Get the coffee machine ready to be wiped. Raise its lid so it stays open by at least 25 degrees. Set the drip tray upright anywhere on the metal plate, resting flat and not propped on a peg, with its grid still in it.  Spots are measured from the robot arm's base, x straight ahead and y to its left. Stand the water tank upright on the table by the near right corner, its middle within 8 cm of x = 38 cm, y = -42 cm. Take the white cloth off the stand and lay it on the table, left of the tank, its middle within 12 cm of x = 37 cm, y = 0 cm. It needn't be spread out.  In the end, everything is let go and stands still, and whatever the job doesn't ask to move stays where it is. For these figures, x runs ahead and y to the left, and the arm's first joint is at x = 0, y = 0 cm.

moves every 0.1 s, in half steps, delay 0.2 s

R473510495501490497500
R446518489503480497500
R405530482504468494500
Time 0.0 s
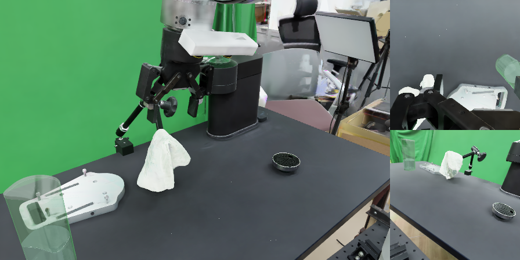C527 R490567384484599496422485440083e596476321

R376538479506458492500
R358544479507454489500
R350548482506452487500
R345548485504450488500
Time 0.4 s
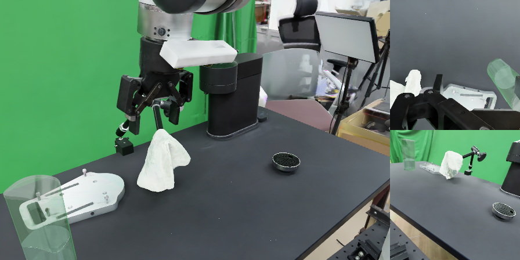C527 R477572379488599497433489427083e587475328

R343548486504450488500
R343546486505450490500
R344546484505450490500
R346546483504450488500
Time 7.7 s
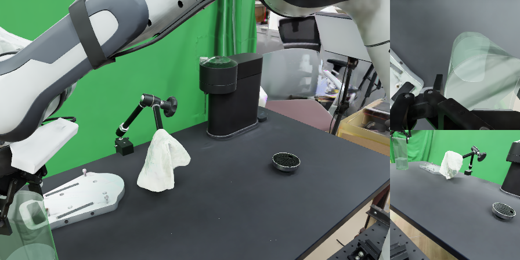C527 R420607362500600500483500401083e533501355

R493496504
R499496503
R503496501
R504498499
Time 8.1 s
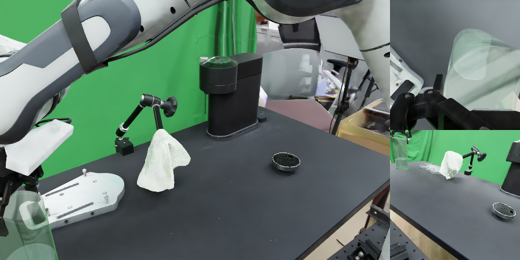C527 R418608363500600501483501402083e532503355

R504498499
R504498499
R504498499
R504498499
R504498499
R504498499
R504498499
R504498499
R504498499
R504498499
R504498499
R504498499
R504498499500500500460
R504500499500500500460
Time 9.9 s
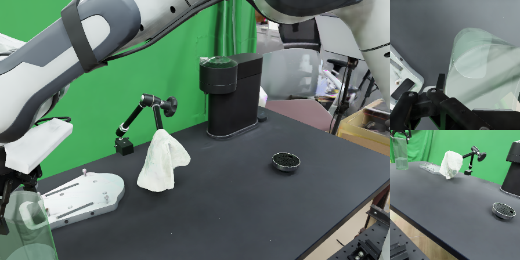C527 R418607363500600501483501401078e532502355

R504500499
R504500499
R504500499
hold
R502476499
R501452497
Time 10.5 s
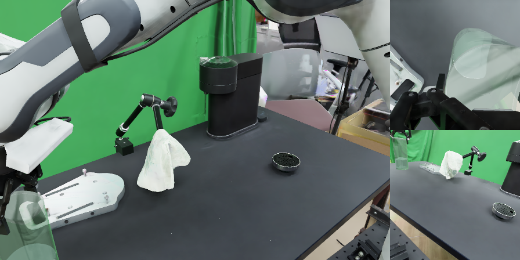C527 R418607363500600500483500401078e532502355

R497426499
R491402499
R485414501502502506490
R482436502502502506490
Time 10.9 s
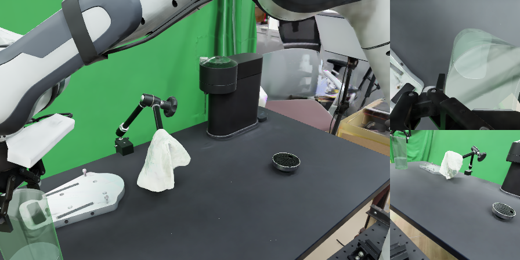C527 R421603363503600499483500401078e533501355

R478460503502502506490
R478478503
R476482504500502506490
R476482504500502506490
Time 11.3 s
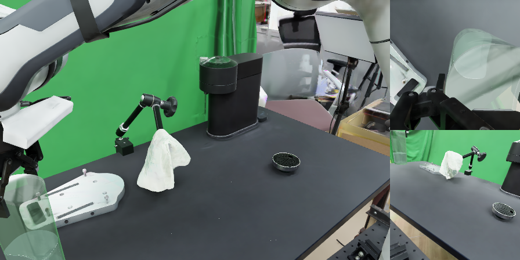C527 R422597362503600500483501401078e535498354

R476484504500502506490
R480486503
R484492501
R489500499
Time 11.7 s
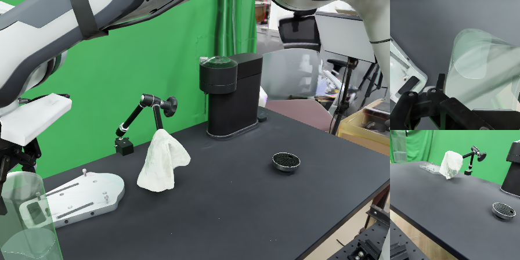C527 R420595363501600500483501401078e535498354

R493504498
R495506498
R495508498
R495506498
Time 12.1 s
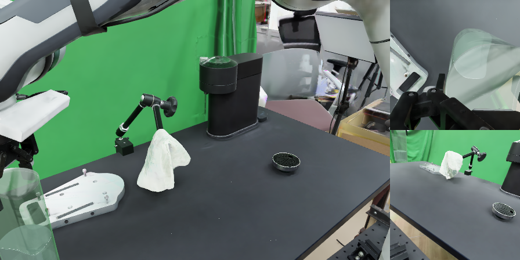C527 R419594363500600500483500401078e535498354

R495504498
hold
hold
hold
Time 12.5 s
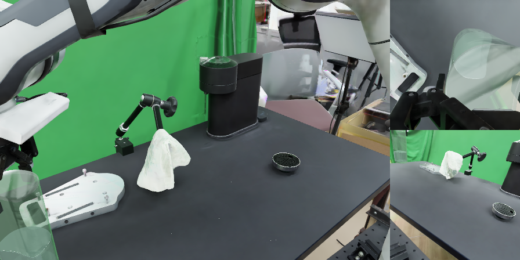C527 R419595363500600500483500401078e535499354

hold
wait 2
R520500510500516500490
R541500520500532500490
R583498539500544500490
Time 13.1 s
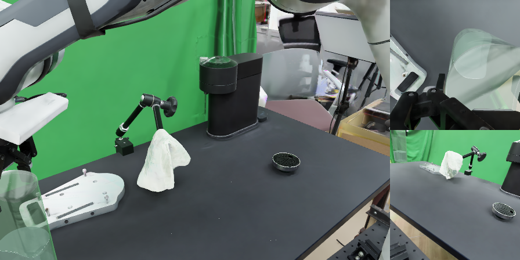C527 R418595363500600500481500402078e535498354

R625496557502552499490
R661490570501550497490
R683486572503546497490
R695484569504540499490
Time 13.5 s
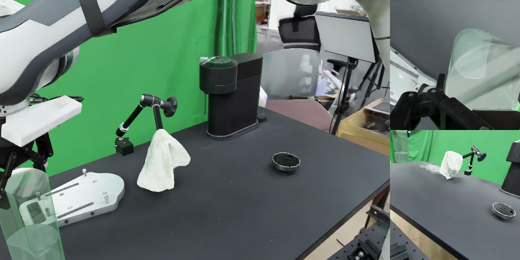C527 R426596369500600498459498409078e541494354

R698486565504536499490
R698488561504534501490
R696490560504532501490
R693490558504528501490
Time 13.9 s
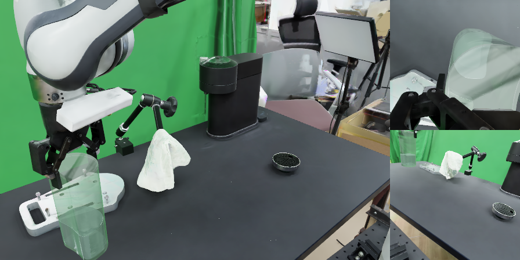C527 R448595381500600498442499418078e555485351

R691490557504526501490
R688490556503522501490
R684490555503520501490
R682490556503522501490
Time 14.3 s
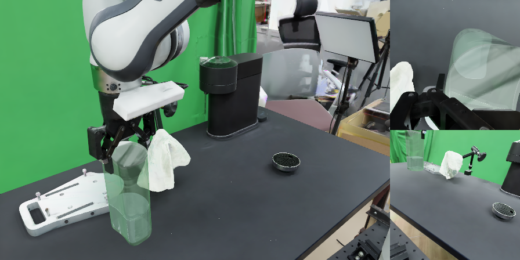C527 R471594391501600499430500428078e568478345

R679490555503526501490
R679490553503530503490
R676490552503534503490
R674490550503534503490
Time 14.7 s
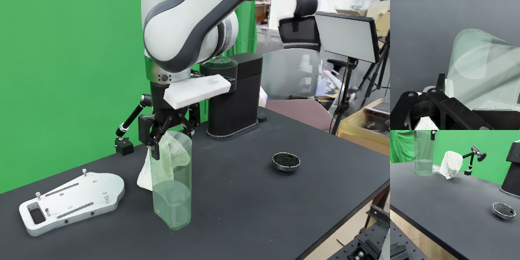C527 R494594402502600499420500439078e579475339

R671490549503532503490
R669492548503528503490
R667492549503526503490
R667494550504524501490
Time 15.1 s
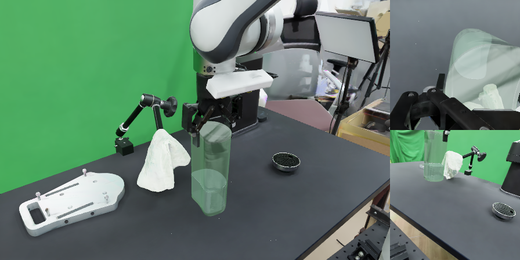C527 R517593412500600498410500456078e588475334

R666494553504524499490
R664494554504524499490
R662494552504524499490
R662494552504524499490
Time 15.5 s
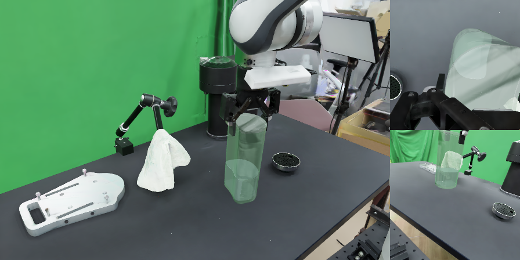C527 R539592423499600499404499471078e593475331

R660494553504526499490
R656496554501528497490
R652494560501530497490
R648494568501532497490
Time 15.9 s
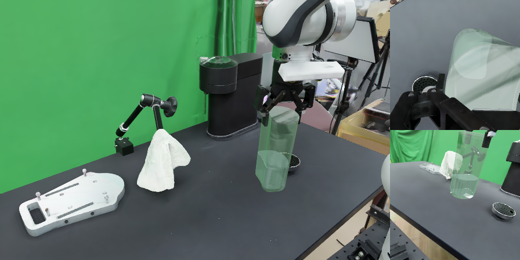C527 R562592432499600499401499487078e595475331

R647496577501534497490
R647500583499538496490
R646504587498542494490
R640506594498548494490
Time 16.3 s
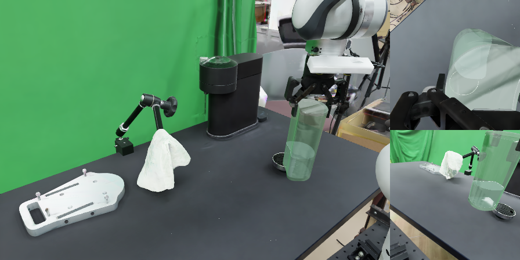C527 R583591443498600501400498507078e595475335

R633508598497554497490
R625508605497552497490
R622510608497546499490
R612522603496540499490
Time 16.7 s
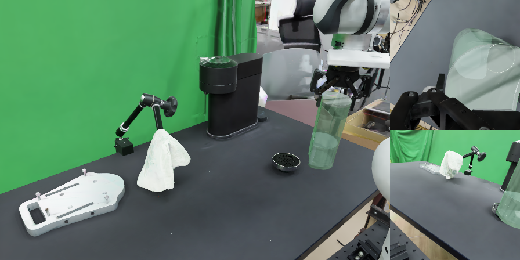C527 R603591456499600502405499532078e594476347

R603532596496536499490
R573554564493524498490
R545570538493514498490
R520566516494506500490
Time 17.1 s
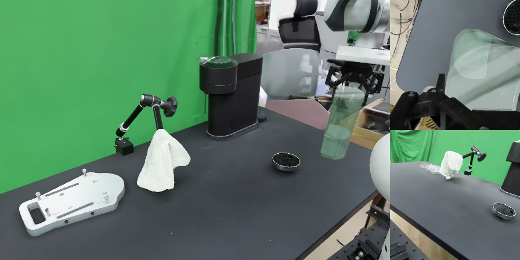C527 R619594470500600502413498549078e592479362

R508552506
R507536502
R506524500
R506522498
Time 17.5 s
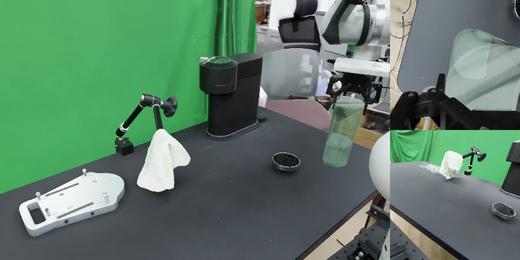C527 R621604472500600500415501552078e591483370

R505522496
R505518496
R504512494
R504506494
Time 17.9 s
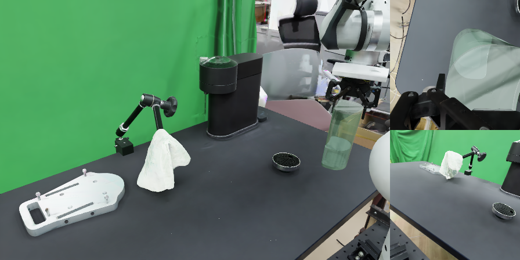C527 R621607473501600500415501553078e591484372

R504502494
R504500494
R504500492
R504500492
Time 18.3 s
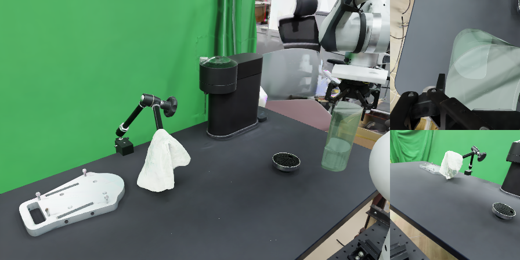C527 R621607473501600500415501553078e591484373

R502500493
R500500494
R498500494
R496500495
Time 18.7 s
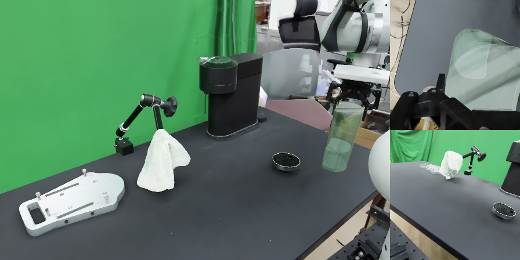C527 R622607473500600500414500552078e591484373

R496500495
R498500494500500500514
R498500494500500500505
R499498496500500500505
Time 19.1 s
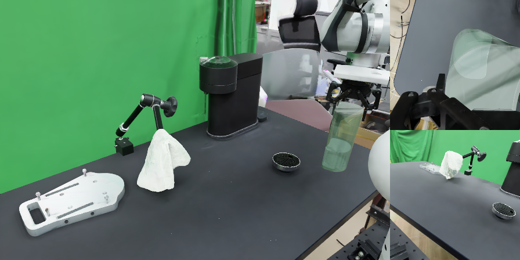C527 R621608473500600500414500551078e591484373

R499498496
R500504494
R499510492
R499512492
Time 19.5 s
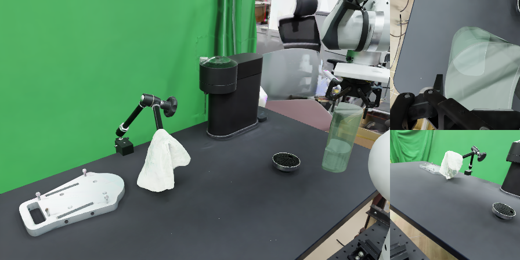C527 R621606473500600501414499551083e591484372

R500510494
R501506497
R503504501
R501502504
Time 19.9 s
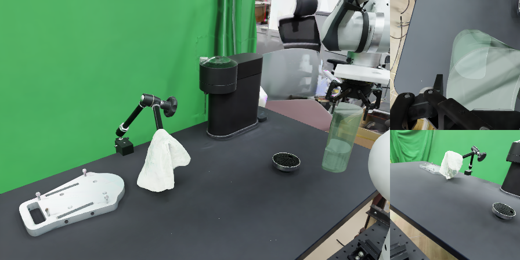C527 R621607472499600500414500552083e591484372

R501502504
R501502504
R501502504
R501502504
R501502504
R501502504
R501502504
R501500504
R501500504
R501498504
R503498503
R503498503
hold
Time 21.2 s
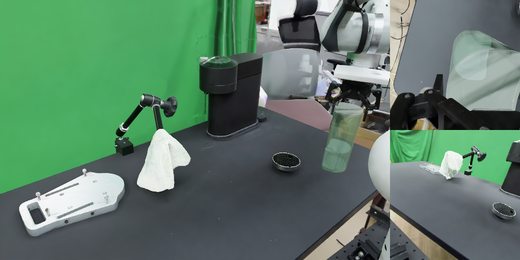C527 R621607472499600500414500551083e591484373

hold
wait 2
R501474497
R501446497
R499418496
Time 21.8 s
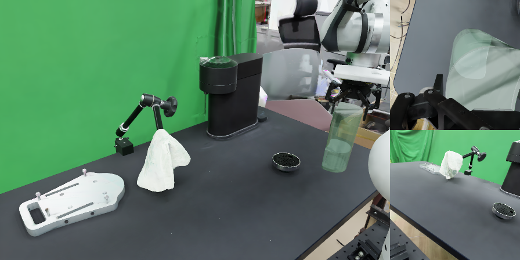C527 R621607473500600500414500551083e591484372

R495396491
R466396493504504499500
R437406494508506497500
R394438500513506494500
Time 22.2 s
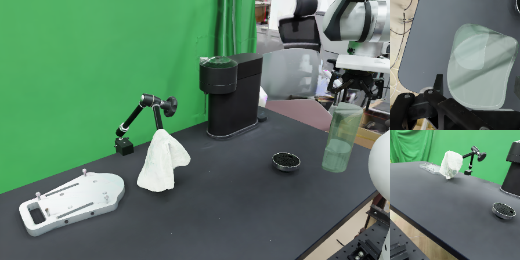C527 R622596475502600501414501550083e591482369

R363466502516508490500
R344488503520508489500
R339500504523508488500
R343502503523508488500
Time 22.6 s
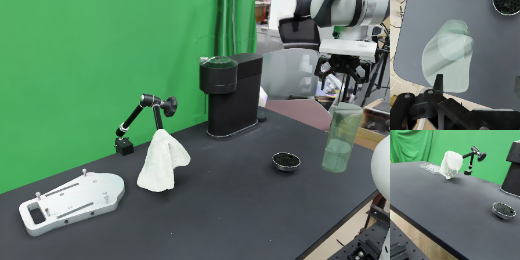C527 R606588479508599508415503553083e589480363

R347500504523508488500
R352498506524508490500
R353496510524508490500
R355498516524508490500
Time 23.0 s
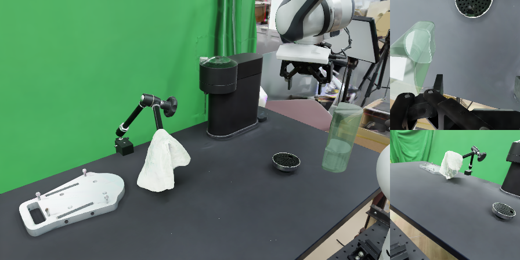C527 R582589483517597519417504555083e584479362

R355502522523508488500
R356506530523508488500
R355506539525510485500
R356508547523510486500
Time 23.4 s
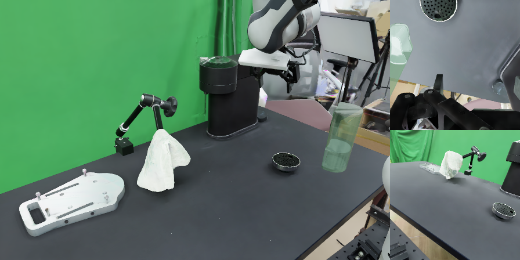C527 R559588485524592530418503558083e578481363

R356508549520510485500
R359508559520510485500
R362506566519510483500
R369506581523510481500
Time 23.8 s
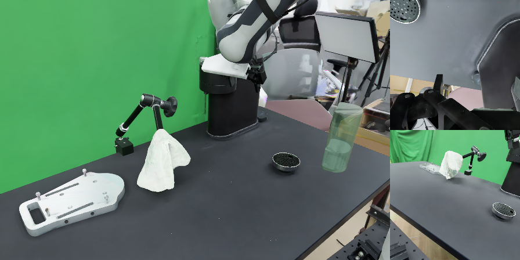C527 R537589491531586540420501560083e568485369

R374508594523512481500
R386510613525512481500
R398510628527512480500
R431510602520510485500
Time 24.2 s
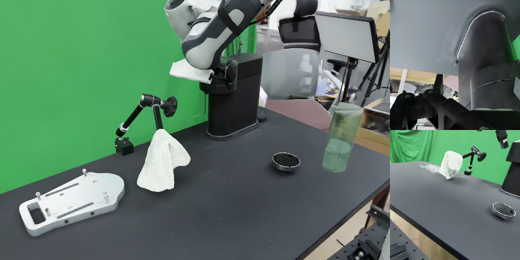C527 R518588501539578549422500563083e556496377

R460510569511508490500
R483506537506506494500
R496498518503504497500
R500494506
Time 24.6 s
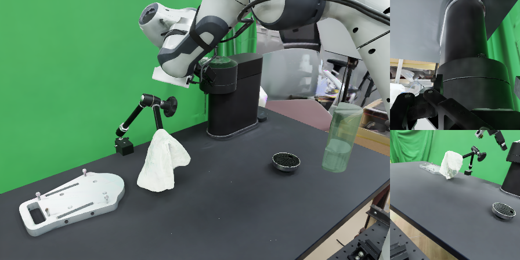C527 R509591513545571554424500565083e547507384

R502496499
hold
R501504496
R501506496
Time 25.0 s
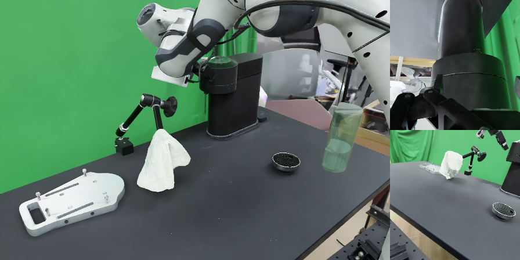C527 R509589515546571554424499565083e546509385

R499504498
hold
hold
hold
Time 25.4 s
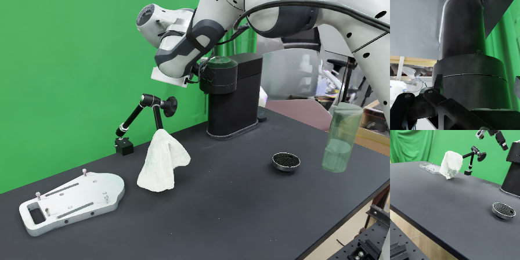C527 R509590514546570554425500566083e545509385

hold
R512502515
R523502530498504501500
R529504535
R526506533
R522506528
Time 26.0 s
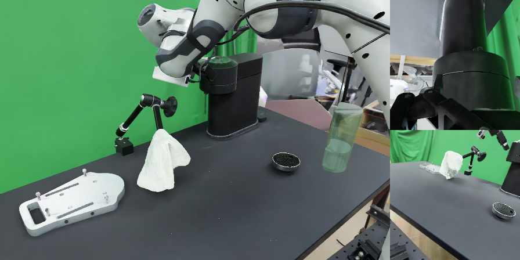C527 R512589517548570553426499567083e546510386

R519506523
R519504523
R523504524
R526498527
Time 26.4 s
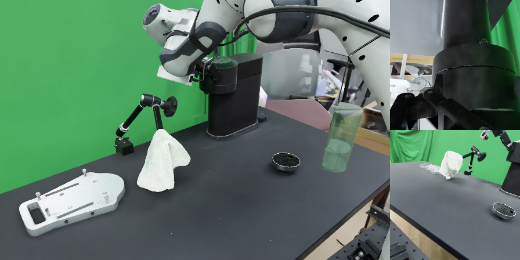C527 R514589519548570553427499568083e546512387

R531490529
R532480531
R534468531
R536458532
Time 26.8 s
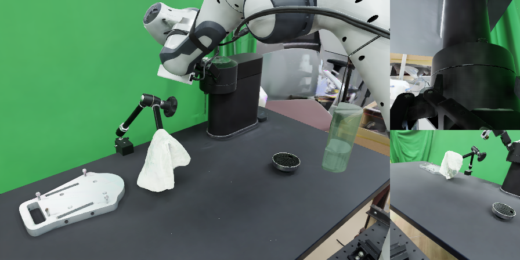C527 R514589520548571552426500567083e546512388

R538448531
R539436533
R541428534
R543422534
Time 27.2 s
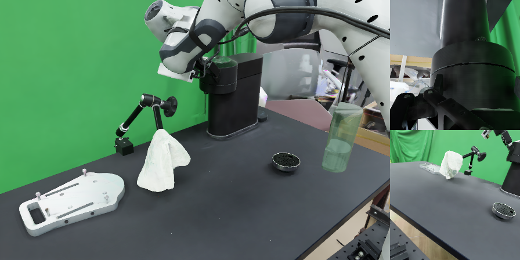C527 R515588520547572551426500568083e546512388

R543418532
R545416531
R545416531501496496500
R525438511501496496500
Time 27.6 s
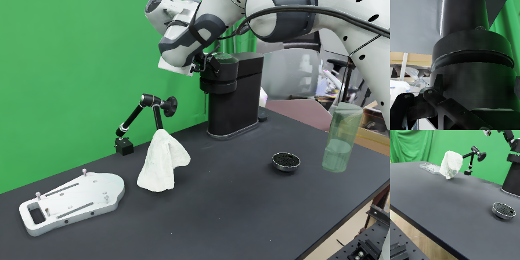C527 R515583521547572551427499568083e547511388

R504462492501496496500
R485482475501496496500
R465502459
R475520458504486494500
